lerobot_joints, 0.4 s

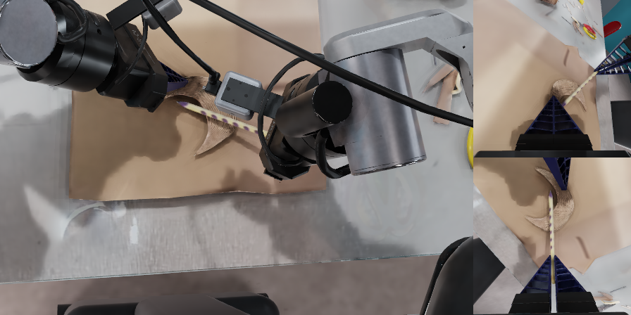R joints -99 -42 99 -118 -80 62 -55, 266 -52 66, 4 8 -100, 92 -40 1, 8. L joints -25 33 -17 -87 84 76 129, 343 60 32, -1 -79 -61, -81 -36 46, 0. Camera 154 196 864, 10 -24 -97, -3 -97 24
{"right_j1.pos": -99.4, "right_j2.pos": -42.1, "right_j3.pos": 98.7, "right_j4.pos": -118.3, "right_j5.pos": -79.9, "right_j6.pos": 61.9, "right_j7.pos": -55.0, "right_grip.pos": 8, "left_j1.pos": -25.1, "left_j2.pos": 33.2, "left_j3.pos": -16.9, "left_j4.pos": -87.0, "left_j5.pos": 83.7, "left_j6.pos": 75.7, "left_j7.pos": 129.1, "left_grip.pos": 0}

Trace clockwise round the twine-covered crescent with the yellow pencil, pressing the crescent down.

{"right_j1.pos": -100.4, "right_j2.pos": -38.4, "right_j3.pos": 98.0, "right_j4.pos": -113.1, "right_j5.pos": -83.4, "right_j6.pos": 62.6, "right_j7.pos": -64.5, "right_grip.pos": 3, "left_j1.pos": -25.0, "left_j2.pos": 33.2, "left_j3.pos": -17.2, "left_j4.pos": -87.0, "left_j5.pos": 83.0, "left_j6.pos": 75.5, "left_j7.pos": 128.7, "left_grip.pos": 0}
